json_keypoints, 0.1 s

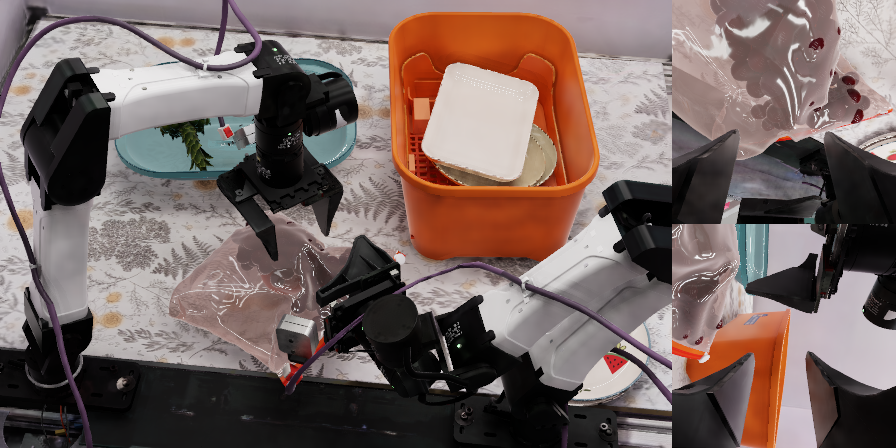R 113 -68 179, 80 59 -11, 7 8 99, 45. L 173 18 139, 3 3 -100, 65 -76 0, 70. Camera -694 -139 1145, 66 8 -74, 12 -99 0
{"right": {"points": [16.9, -139.0, 191.9, 110.1, -70.3, 146.8, 114.9, -65.1, 211.4]}, "left": {"points": [169.6, 14.5, 258.9, 202.7, -16.3, 138.9, 144.2, 52.3, 139.0]}}

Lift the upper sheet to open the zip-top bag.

{"right": {"points": [16.9, -139.0, 191.8, 110.1, -70.2, 146.7, 114.9, -65.0, 211.3]}, "left": {"points": [166.3, 14.0, 240.2, 199.7, -14.5, 119.7, 140.7, 53.8, 121.0]}}
